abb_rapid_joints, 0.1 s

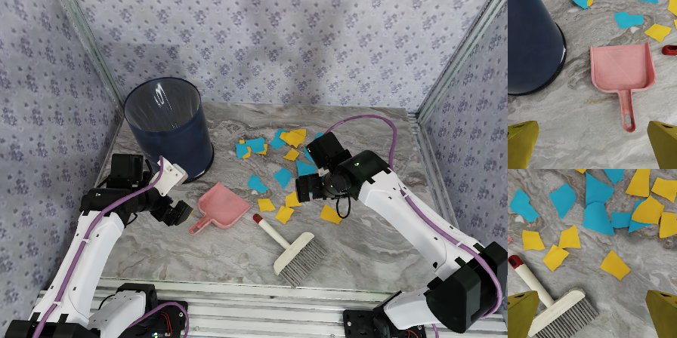R joints 34 87 80 -63 10 22, 294 -140 184, 38 3 -92, 17 -98 3, 93. L joints -1 60 52 -50 19 33, 261 253 170, 49 -31 -81, -60 -80 -6, 93. Camera -105 16 884, 55 3 -84, 5 -100 -1
T_ROB_R: MoveAbsJ [34.1,86.9,79.6,-62.9,10.2,21.6], vmax, fine, tool0;
T_ROB_R: g_MoveTo 93.0;
T_ROB_L: MoveAbsJ [-1.3,59.9,52.0,-50.2,18.7,33.1], vmax, fine, tool0;
T_ROB_L: g_MoveTo 93.0;

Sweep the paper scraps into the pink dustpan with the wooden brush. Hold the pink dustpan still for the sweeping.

T_ROB_R: MoveAbsJ [36.2,91.2,88.1,-75.0,6.9,24.3], vmax, fine, tool0;
T_ROB_L: MoveAbsJ [-4.0,61.8,57.7,-60.1,20.7,38.0], vmax, fine, tool0;
